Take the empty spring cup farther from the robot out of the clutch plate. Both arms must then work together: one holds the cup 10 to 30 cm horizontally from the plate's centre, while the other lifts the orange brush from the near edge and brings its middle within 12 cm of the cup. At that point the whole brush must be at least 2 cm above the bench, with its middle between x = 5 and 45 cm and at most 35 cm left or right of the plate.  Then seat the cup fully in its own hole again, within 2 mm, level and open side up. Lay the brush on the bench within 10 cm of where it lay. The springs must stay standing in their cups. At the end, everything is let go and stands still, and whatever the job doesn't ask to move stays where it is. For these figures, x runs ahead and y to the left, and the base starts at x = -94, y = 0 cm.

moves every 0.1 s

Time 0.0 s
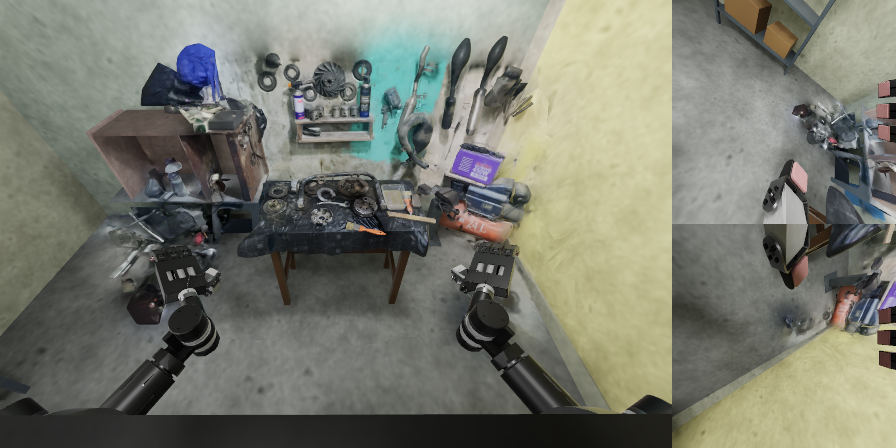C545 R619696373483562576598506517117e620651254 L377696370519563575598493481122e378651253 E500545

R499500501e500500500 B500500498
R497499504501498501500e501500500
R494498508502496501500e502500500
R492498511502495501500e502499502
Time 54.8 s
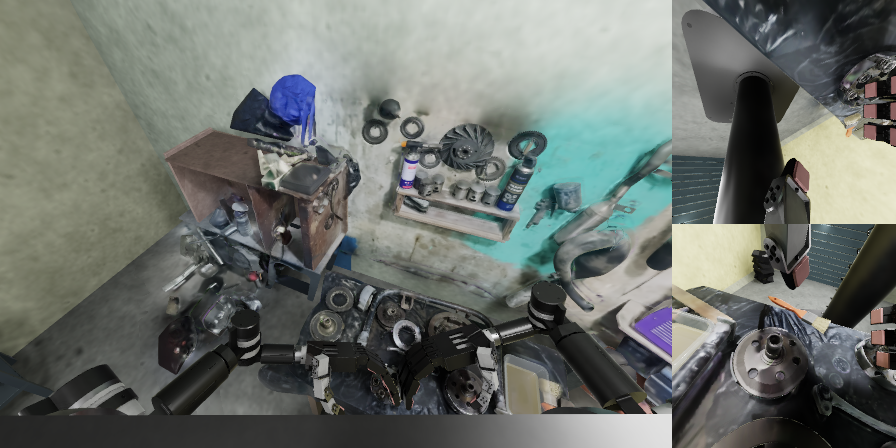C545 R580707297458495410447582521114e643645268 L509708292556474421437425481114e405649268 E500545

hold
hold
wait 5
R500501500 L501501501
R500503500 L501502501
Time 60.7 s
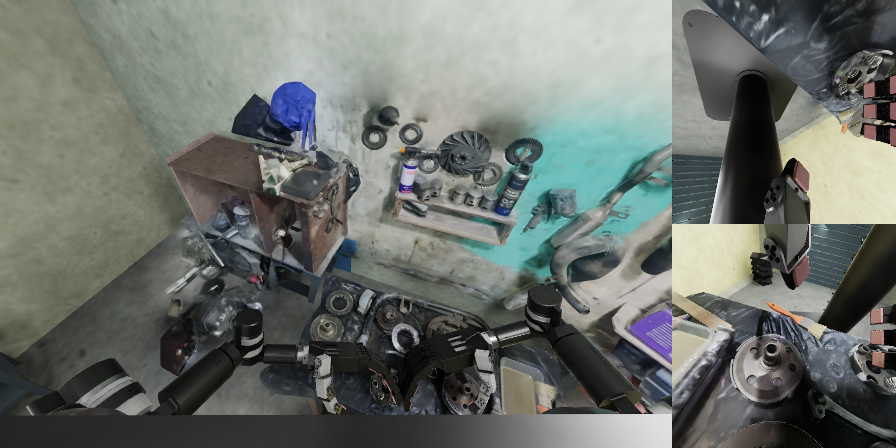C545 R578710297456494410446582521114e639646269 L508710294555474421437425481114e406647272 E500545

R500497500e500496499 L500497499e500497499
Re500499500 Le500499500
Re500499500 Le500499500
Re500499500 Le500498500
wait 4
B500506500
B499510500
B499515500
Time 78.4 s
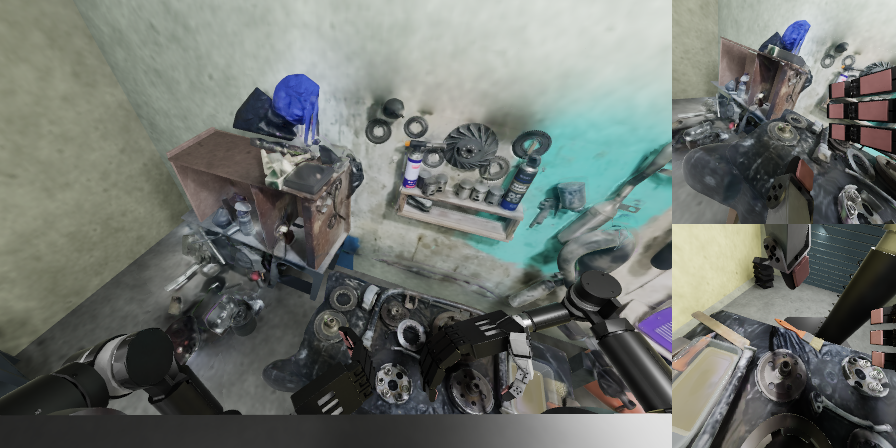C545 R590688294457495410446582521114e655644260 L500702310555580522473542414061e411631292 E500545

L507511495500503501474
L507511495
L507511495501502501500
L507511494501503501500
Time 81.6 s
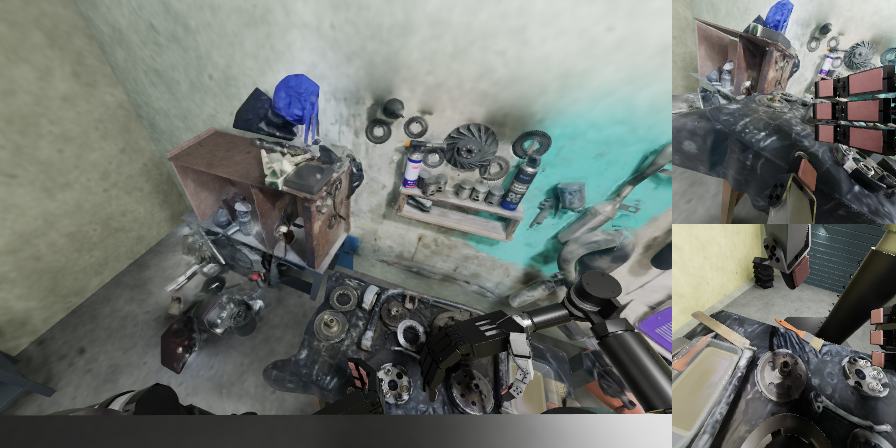C545 R590688294457495410446582521114e655644260 L511723303555582516462542418049e417643272 E500545

L501503500e496504495
L501503499e496504495
L500503500
L500501500
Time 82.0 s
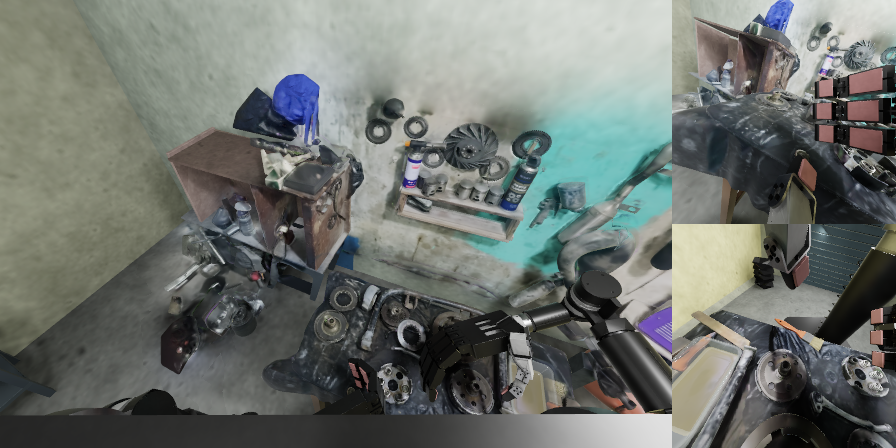C545 R590688294457495410446582521114e655644260 L511724303555582516462542418049e417644270 E500545

hold
hold
hold
L500503500
L500505500
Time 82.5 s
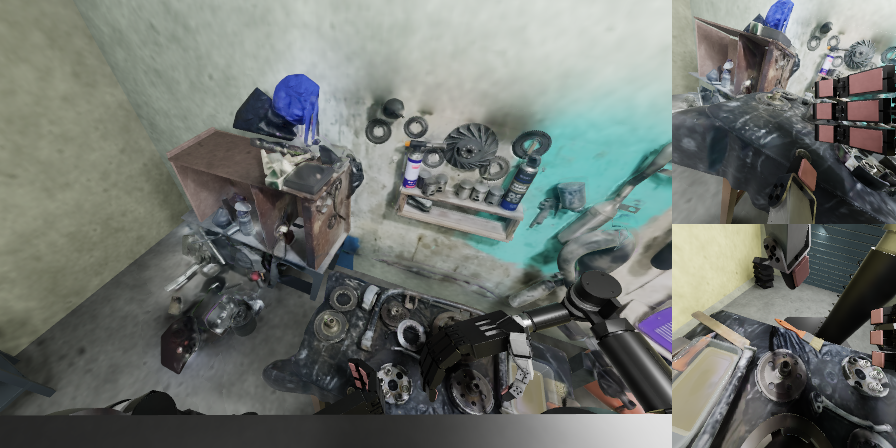C545 R590688294457495410446582521114e655644260 L511724303555582516462542418049e417644270 E500545

L500505499
L500504499
L500504499
L500504499
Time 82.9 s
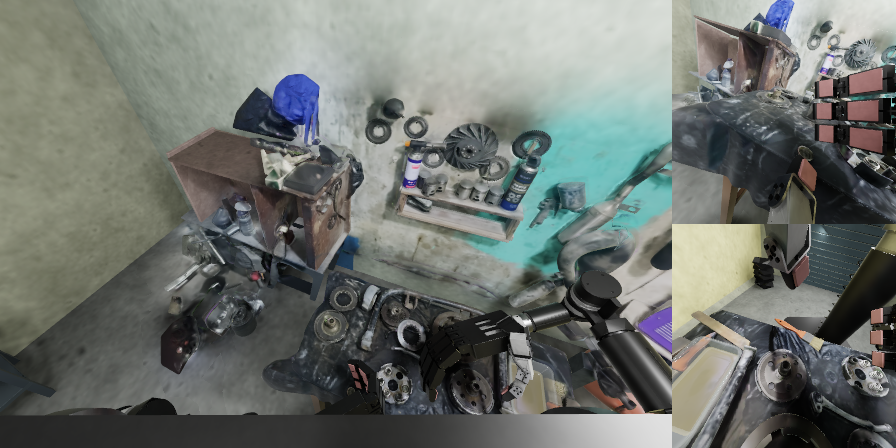C545 R590688294457495410446582521114e655644260 L511726303555582516462542418049e418645267 E500545

L500503499
L500503499
L500503499
L500503500
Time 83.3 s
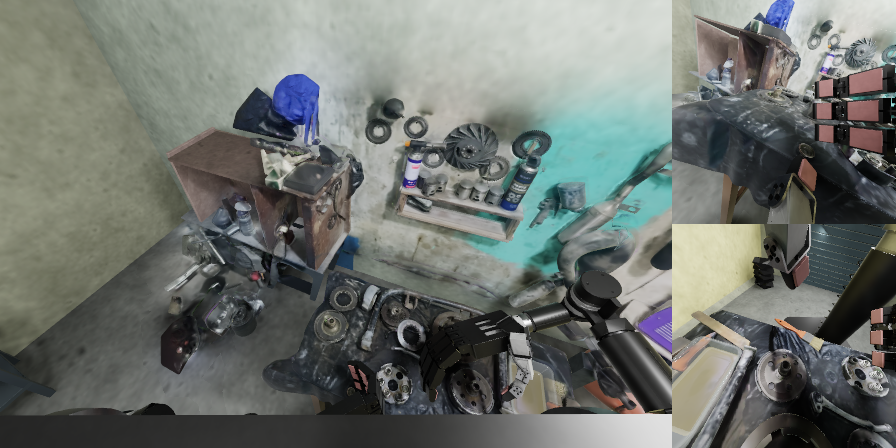C545 R590688294457495410446582521114e655644260 L511728303555582516462542418049e418646265 E500545

L500503500
L500503499
L501503499
L501502500
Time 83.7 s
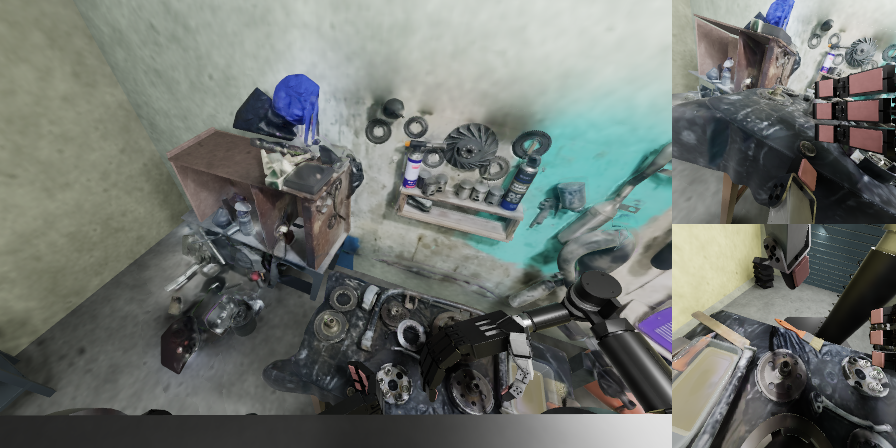C545 R590688294457495410446582521114e655644260 L511729303555582516462542418049e419646263 E500545

L500501500
L500502499
L500503499
L500503500
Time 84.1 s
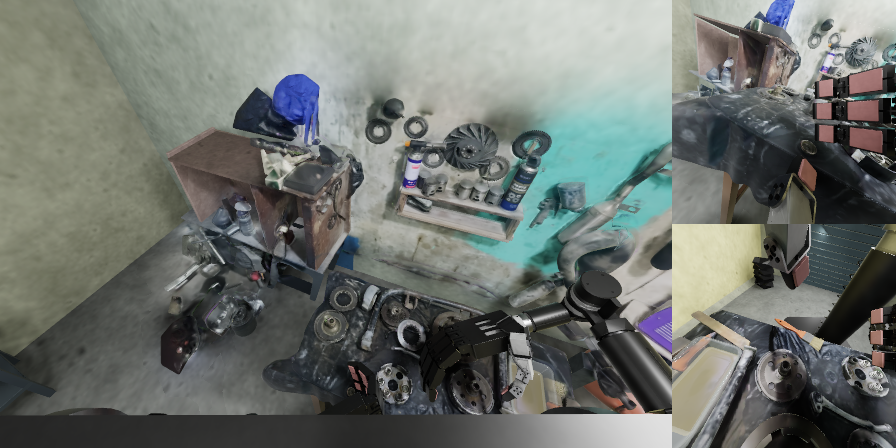C545 R590688294457495410446582521114e655644260 L511729303555582516462542418049e419646262 E500545

L500503500
hold
hold
hold
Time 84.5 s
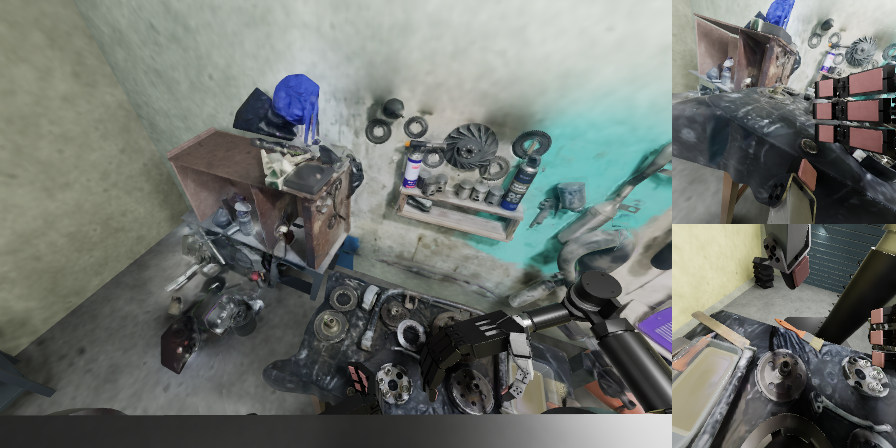C545 R590688294457495410446582521114e655644260 L511730303555582516462542418049e420647261 E500545

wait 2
L501500500497501499500
L502500500494502498500
L501500502494502498500
L501499501494502498500
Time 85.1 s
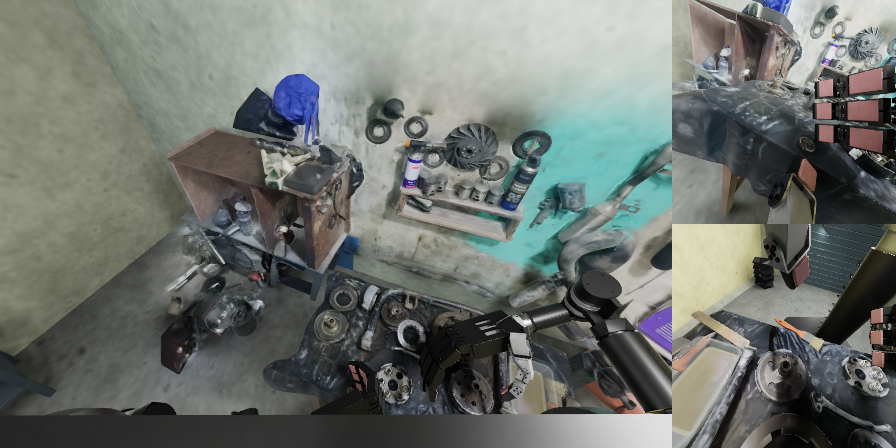C545 R590688294457495410446582521114e655644260 L512730302558581507460536416049e418645266 E500545

L500500501497501499500
L500502502
hold
hold
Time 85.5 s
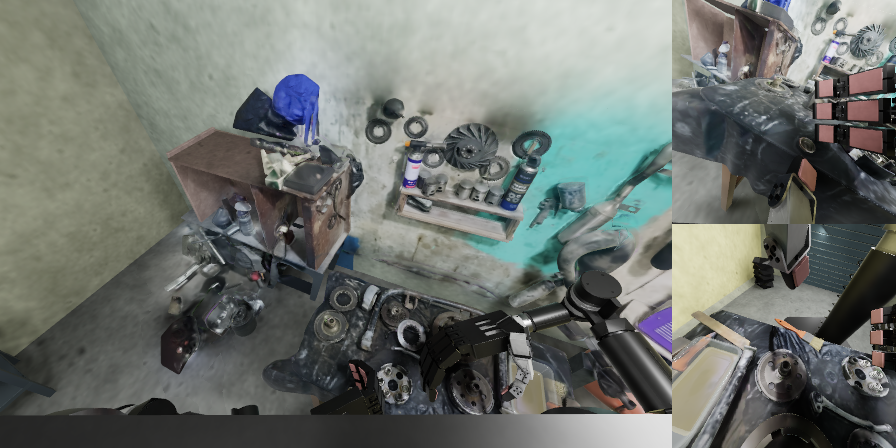C545 R590688294457495410446582521114e655644260 L512730303558581506460535415049e418645267 E500545

hold
hold
L500500499500500500495
L500500499500500500495
L500501501500500500496
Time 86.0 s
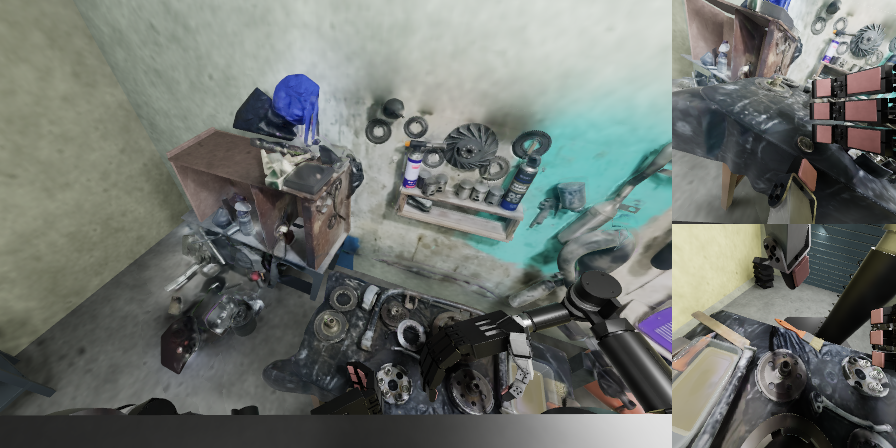C545 R590688294457495410446582521114e655644260 L512730302558581506460535415041e418645267 E500545

L500501501500500500495
L500500499
hold
hold
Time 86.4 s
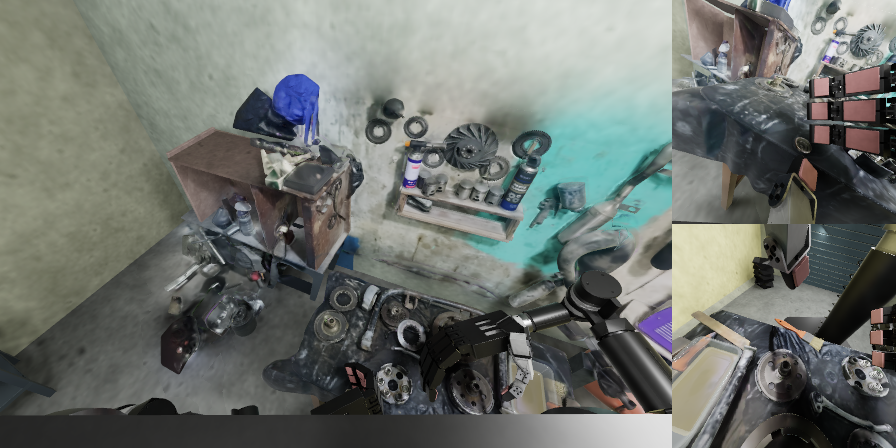C545 R590688294457495410446582521114e655644260 L512730302558581506460535415038e418645267 E500545

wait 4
L499501501
L498501501
L498501501
hold
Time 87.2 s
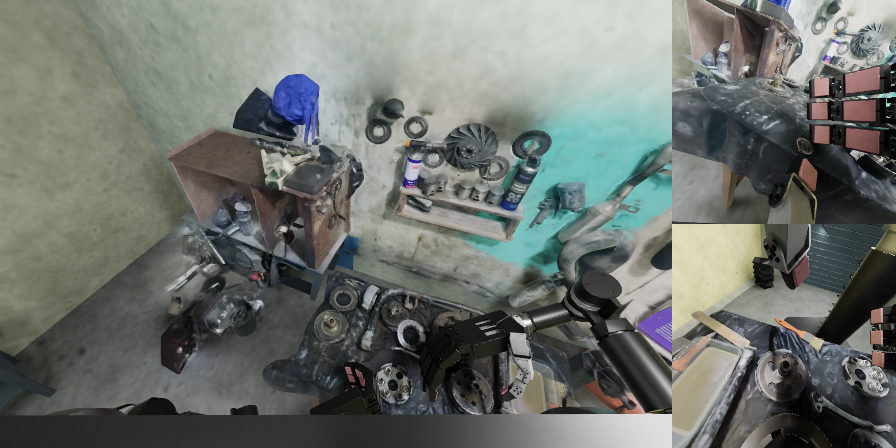C545 R590688294457495410446582521114e655644260 L511730303558581506460535415038e417645268 E500545

hold
hold
hold
L500501500500500500495
L500501500500500500495
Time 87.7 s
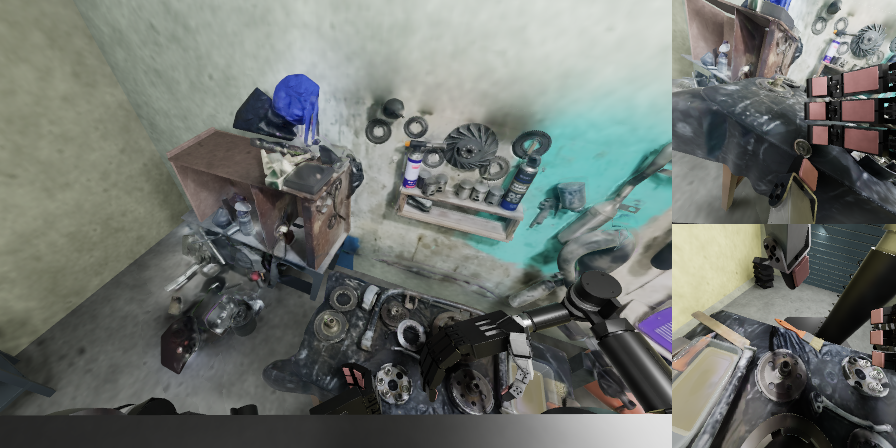C545 R590688294457495410446582521114e655644260 L511730303558581506460535415033e417645267 E500545

L500500500500500500494
L500500500500500500495
hold
hold
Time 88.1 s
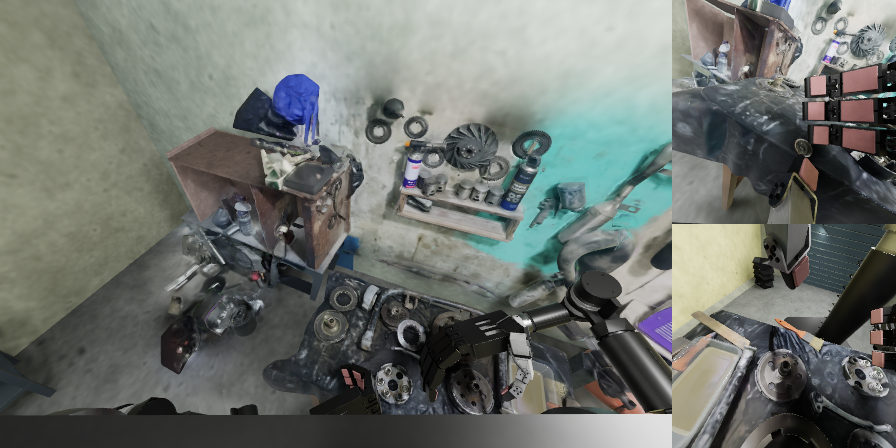C545 R590688294457495410446582521114e655644260 L511730303558581506460535415028e417645268 E500545

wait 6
L500498500
L500495500
L500490501
L500487501
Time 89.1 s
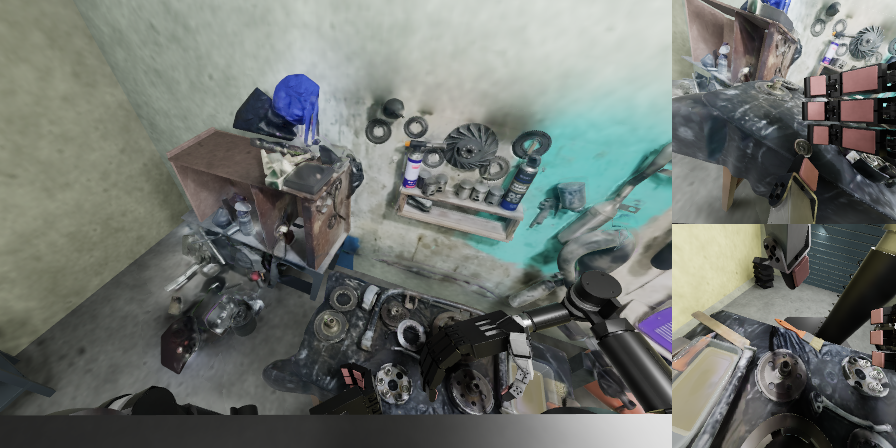C545 R590688294457495410446582521114e655644260 L511727303558581506460535415028e416643272 E500545

L500487501
L500489501
L500495501
hold
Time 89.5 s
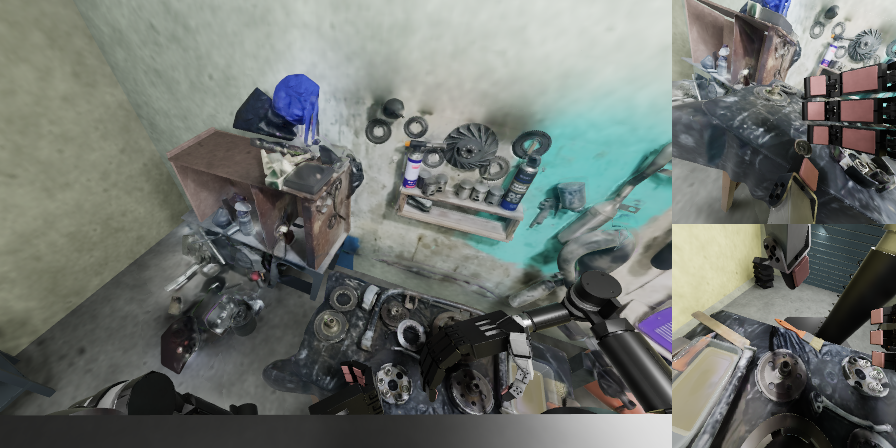C545 R590688294457495410446582521114e655644260 L511723303558581506460535415028e414641277 E500545

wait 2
R499500500e500501499
R497501500502500501500e500501499
R495502499503499503500e499502497
R493502498503499504500e498503497
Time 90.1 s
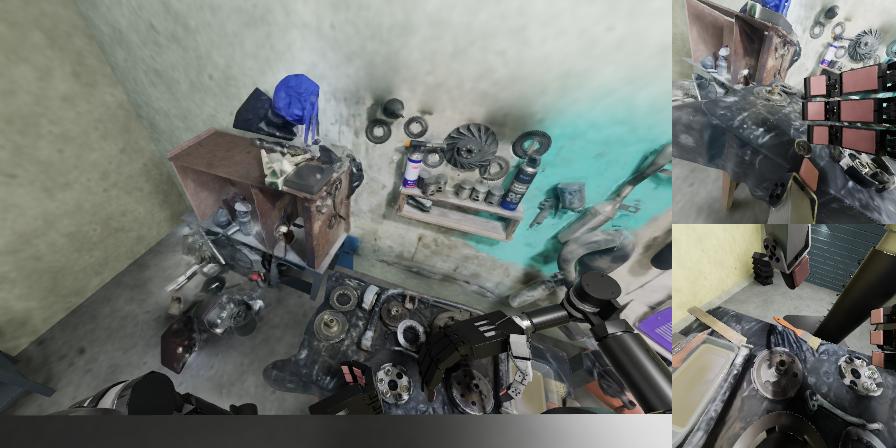C545 R589689294457496410444579523114e655644259 L511723303558581506460535415028e414641277 E500545

R489503497504500504500e498503495
R487503497505499505500e497504494
R485503496506499507500e496504494
R482503496507500508500e496505492
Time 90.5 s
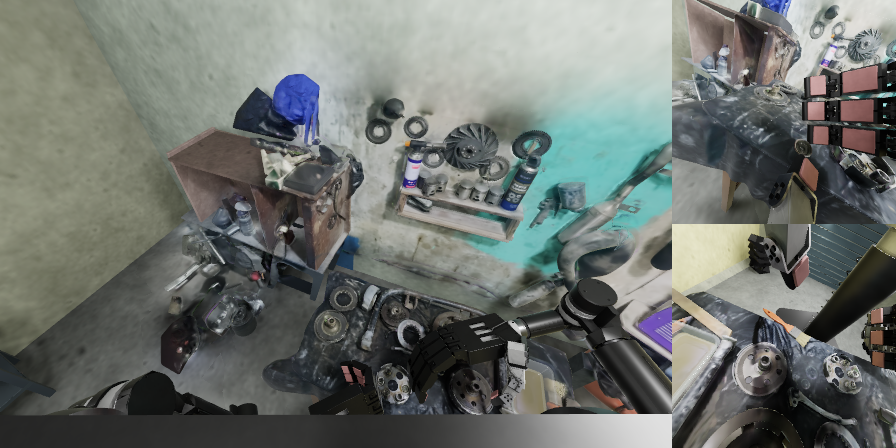C545 R583690293458501409436571530114e653646257 L511723303558581506460535415028e414641277 E500545

R480503495508500509500e495506491
R477502495508500510500e494506491
R475501496509500510500e494506490
R473500496510501510500e493506488
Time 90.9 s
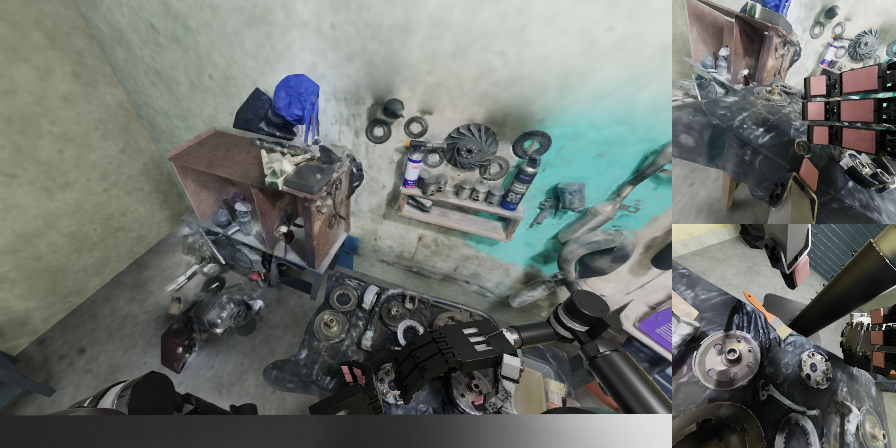C545 R572691292457508410427555540114e651648252 L511723303558581506460535415028e414641277 E500545

R472498496510503511500e493507486
R470497497511504512500e493506485
R469495497511504512500e492506486
R469492497511505513500e491506485
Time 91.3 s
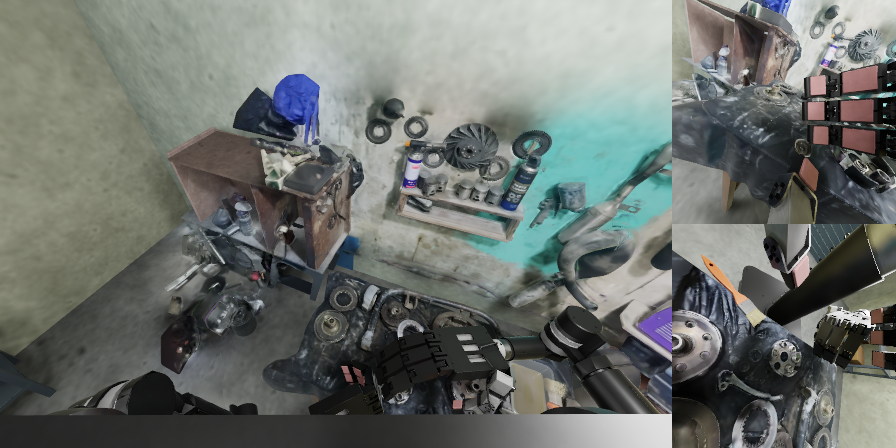C545 R559689291449516415421531553114e647650246 L511723303558581506460535415028e414641277 E500545

R469490499511507513500e491506483
R469489500511508512500e491506483
R470487502511509512500e490505482
R471485503510511513500e490505481
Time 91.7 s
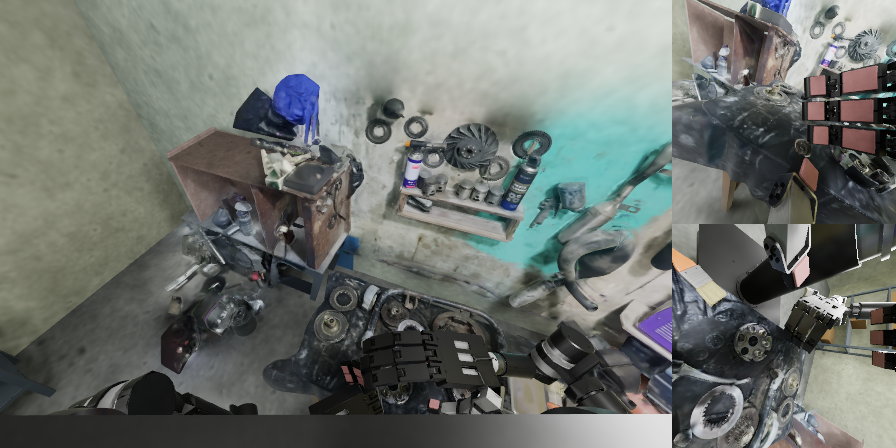C545 R545683293434519427427504568114e643653238 L511723303558581506460535415028e414641277 E500545

R473483505510512512500e490505480
R476482506510513511500e489504479
R479480509509515511500e489503478
R483481510508516510500e489502477
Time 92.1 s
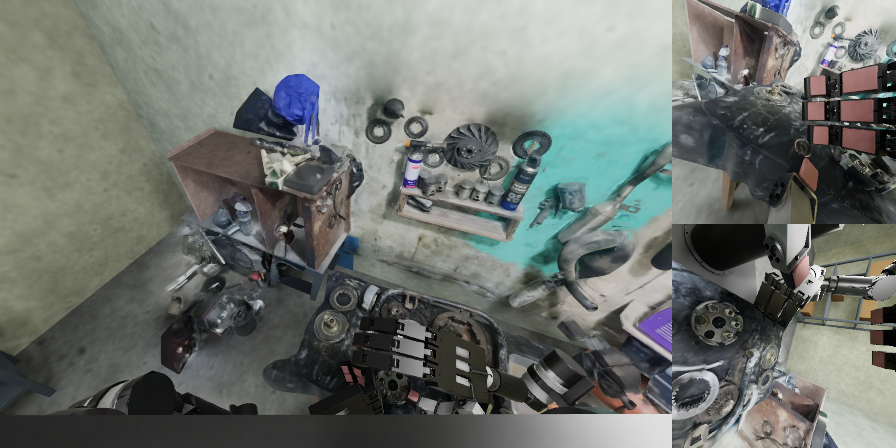C545 R535674297416517448445480581114e639654229 L511723303558581506460535415028e414641277 E500545

R486481511508517508500e489502477
R490482512506519507500e489501476
R495484513505520507500e489500476
R499486513504519506500e488499477
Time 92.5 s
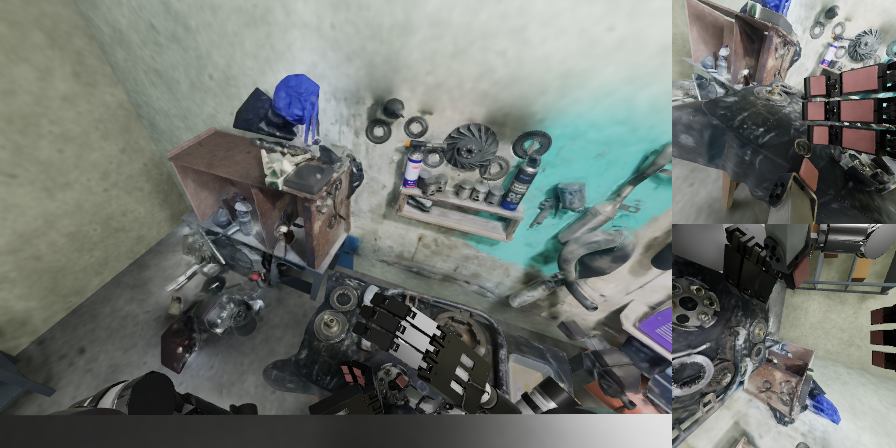C545 R532666304403512478475466591114e634654218 L511723303558581506460535415028e414641277 E500545

R503488514503520504500e488498476
R507491514501521502500e488497475
R510494512500521501500e488496475
R513498510499521500500e488496476
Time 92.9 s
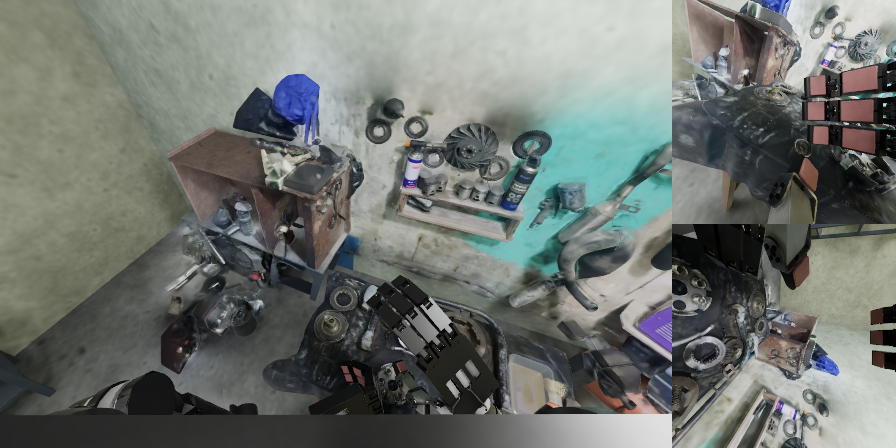C545 R537663311401510513508463593114e629653207 L511723303558581506460535415028e414641277 E500545

R515501508498520499500e488495476
R518504506497520497500e488494476
R520508504495520496500e488493476
R521510501494519496500e488492477
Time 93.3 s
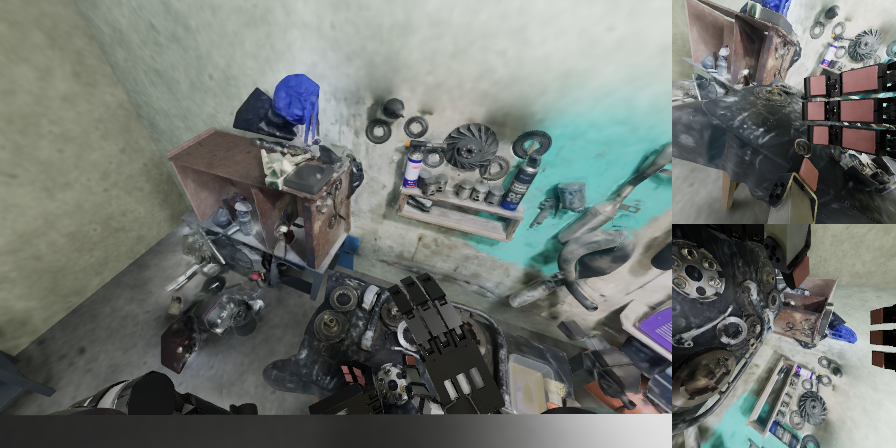C545 R546665314412518543536466587114e624650197 L511723303558581506460535415028e414641277 E500545

R521512497493518495500e489491478
R521515494492517494500e489491478
R521516492492515493500e488490479
R520517489491514492500e489489479
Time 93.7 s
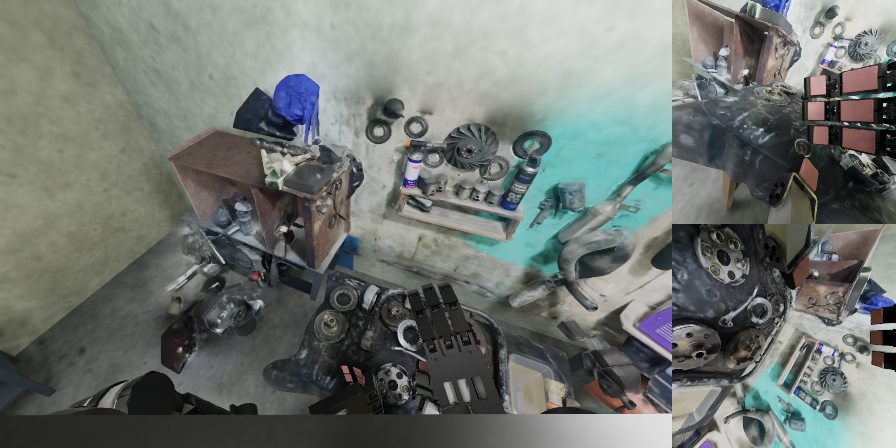C545 R556672312429534562554470579114e619645188 L511723303558581506460535415028e414641277 E500545

R520518486490513492500e489489480
R518518484490512492500e490489481
R518517483490511491500e490489482
R515516481489509492500e490488482
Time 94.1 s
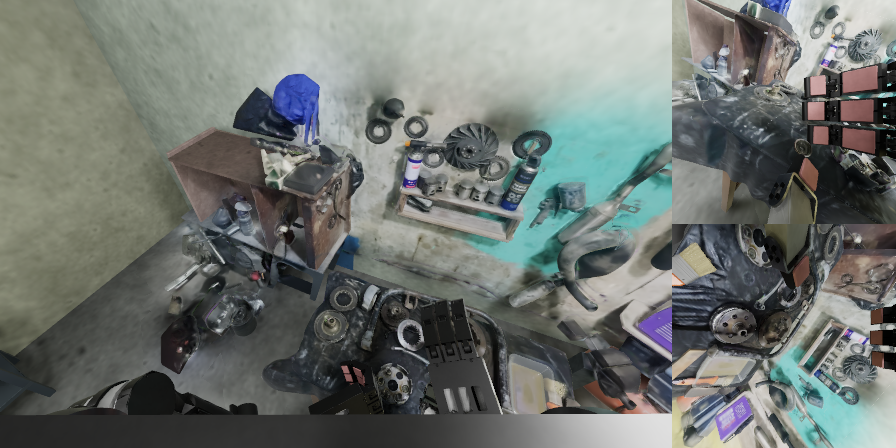C545 R565680305447553566564473572114e614640180 L511723303558581506460535415028e414641277 E500545

R514516480489508492500e490488483
R513515479490507492500e491488485
R512514478490506492500e491489486
R509513479490505492500e492489487
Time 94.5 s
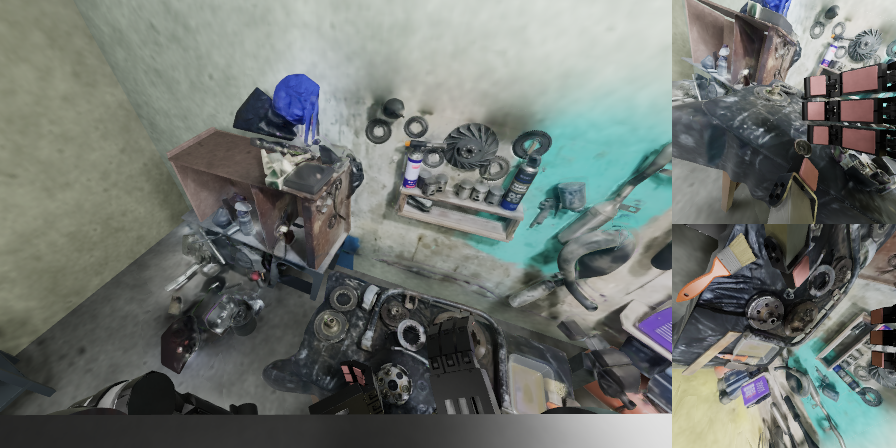C545 R571685297462568562568475569114e611635173 L511723303558581506460535415028e414641277 E500545

R508512480490504493500e492489488
R507510480490503494500e493489488
R506509481491503494500e493490490
R505508482492502495500e493491491
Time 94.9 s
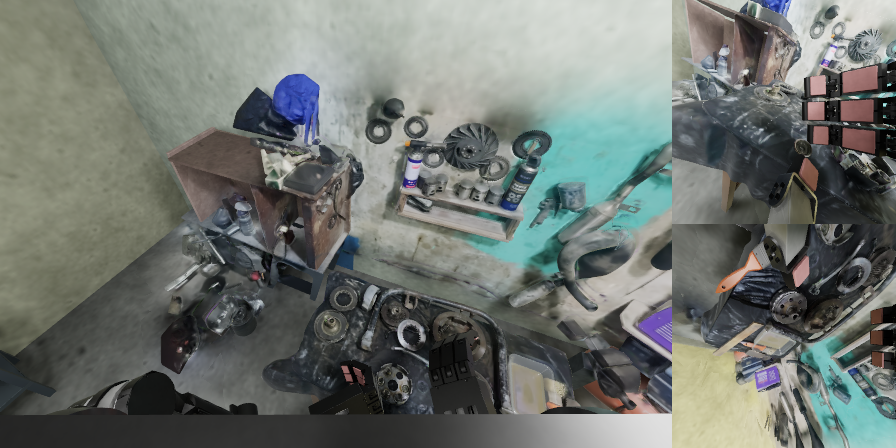C545 R575690287474582552569478569114e607630168 L511723303558581506460535415028e414641277 E500545

R504507483493501495500e494491491
R504506485494501495500e494492493
R503505487494501496500e495494494
R502504489495501497500e496495495
